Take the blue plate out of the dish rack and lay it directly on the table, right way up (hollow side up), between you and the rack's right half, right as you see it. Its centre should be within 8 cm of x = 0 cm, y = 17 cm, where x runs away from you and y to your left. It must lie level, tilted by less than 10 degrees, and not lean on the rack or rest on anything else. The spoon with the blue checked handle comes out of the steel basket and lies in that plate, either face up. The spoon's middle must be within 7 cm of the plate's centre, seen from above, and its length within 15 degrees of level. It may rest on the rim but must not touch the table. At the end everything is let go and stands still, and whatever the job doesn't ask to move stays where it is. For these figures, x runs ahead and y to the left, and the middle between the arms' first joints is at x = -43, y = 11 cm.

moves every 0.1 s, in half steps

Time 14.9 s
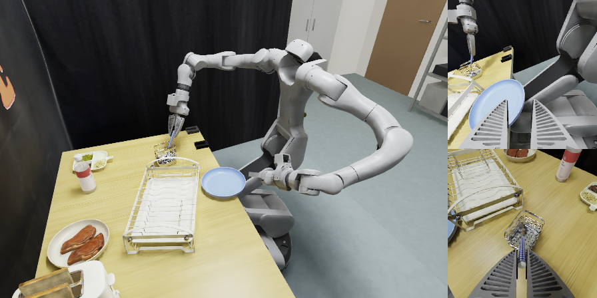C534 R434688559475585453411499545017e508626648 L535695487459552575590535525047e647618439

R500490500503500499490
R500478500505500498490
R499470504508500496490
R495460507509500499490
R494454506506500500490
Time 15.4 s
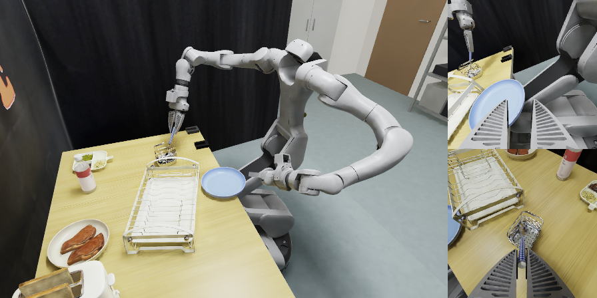C534 R436682560478588457411500545017e504623645 L535695487459552575590535525047e647618439

R500438513501500503490e493452514
R501416522496502505490
R499408532495502507490
R506408530494502504490
R506428525
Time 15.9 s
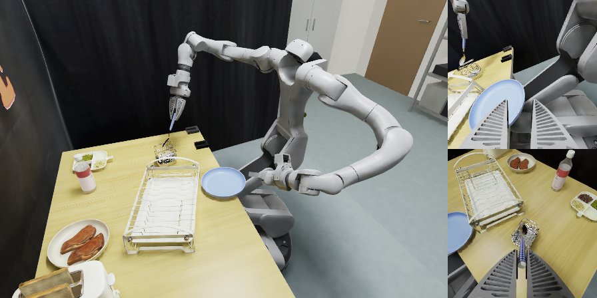C534 R438664564477586454411500545017e505613650 L535695487459552575590535525047e647618439

R501446520499500504490
R500470511
R495490507
R494500504
R495502502
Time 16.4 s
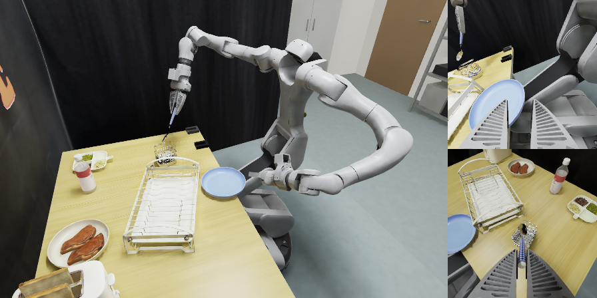C534 R438658566476585453411500545017e506608652 L535695487459552575590535525047e647618439

R495502502
R495502502
hold
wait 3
R513500494496498501490
R524502485493494502490
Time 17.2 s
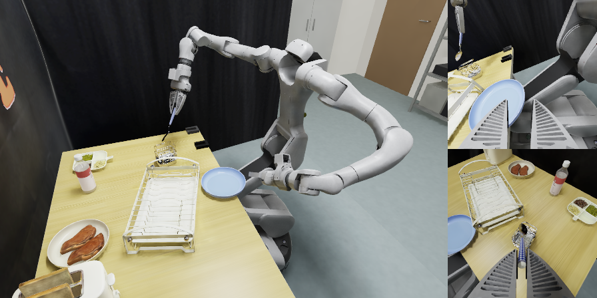C534 R439657565475584452410499544017e508608654 L535695487459552575590535525047e647618439

R554510473487486502490
R578512460480480501490
R597520454477476500490
R636548441474470495490e579606522
R662558427468462495490e591646513
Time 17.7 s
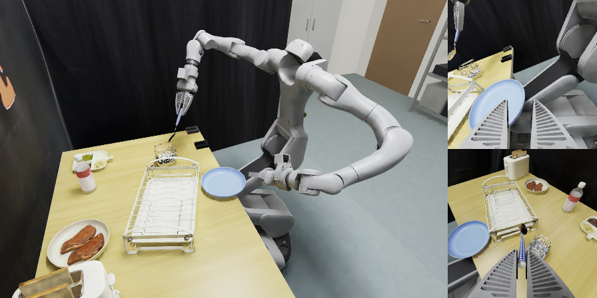C534 R448654557477576439406498533017e516611659 L535695487459552575590535525047e647618439

R685562416462458495490e610670508
R689574419458458493490e629672508
R679584426458460493490e638652507
R653596430464466493490e626616503
R617596434472474494490
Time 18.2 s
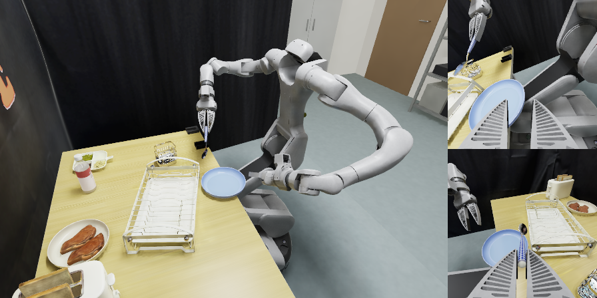C534 R483671536501554416400503500016e539642659 L535695487459552575590535525047e647618439

R575588438479480499490
R554590443481484500490
R534592446485488501490
R525592447484488503490
R518580451486490503490
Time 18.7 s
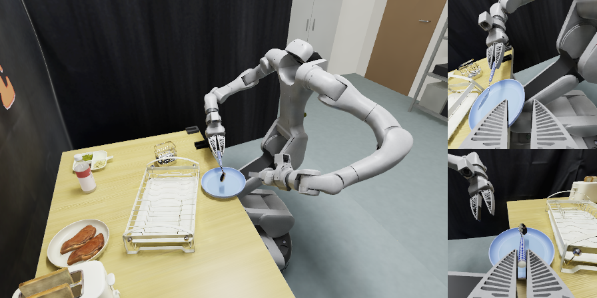C534 R497697522514542410401502485016e547654652 L535695487459552575590535525047e647618439

R514570456487492502490
R507548469490494503490
R501530479493496502490
R500512489
R497502497
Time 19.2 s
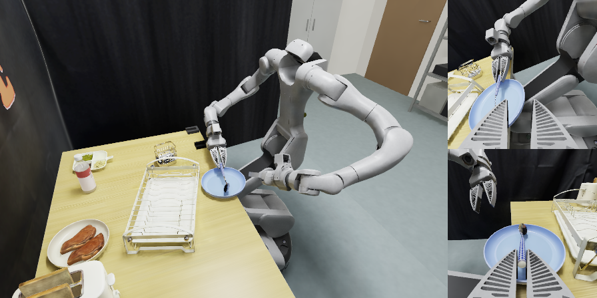C534 R499707516517537409402500481016e548661644 L535695487459552575590535525047e647618439

hold
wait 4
R498506499
R498510499
R496520499
R496528501
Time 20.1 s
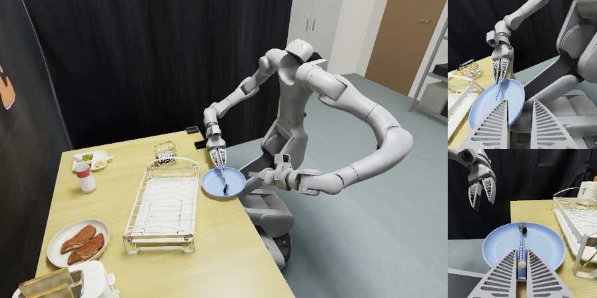C534 R499710516518537409402500481016e548662643 L535695487459552575590535525047e647618439

R496524501
R496516499
R498508499
R499504502
R499504502
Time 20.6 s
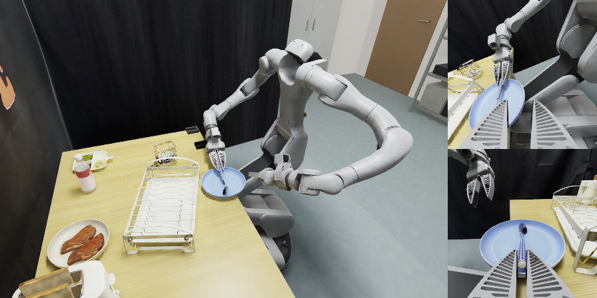C534 R498713516518536408402500481016e548663642 L535695487459552575590535525047e647618439

R500504500
R500504500
R501504503
R501504503
hold
R500502500502500501517
R500502500502500501517
R500502500500500500515
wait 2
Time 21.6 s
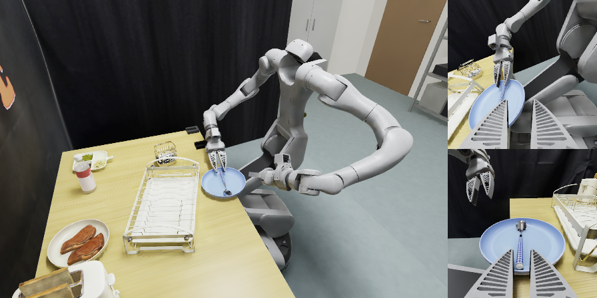C534 R498714516517537409402500481031e548663642 L535695487459552575590535525047e647618439

R501496498
hold
R500486506
R498474512
R492454535501500498510
R491440554501500498510
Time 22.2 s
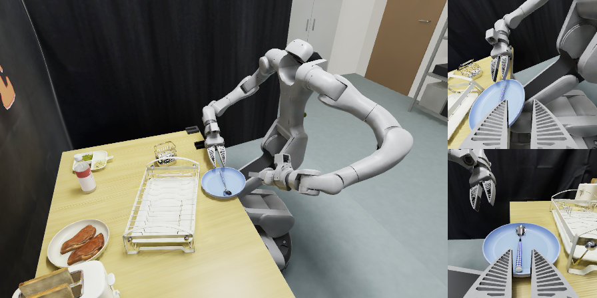C534 R496706520517536408402499481038e548660646 L535695487459552575590535525047e647618439

R490434575503500499511
R492434588503500499507
R497454573503498499506
R505472551
R502484524
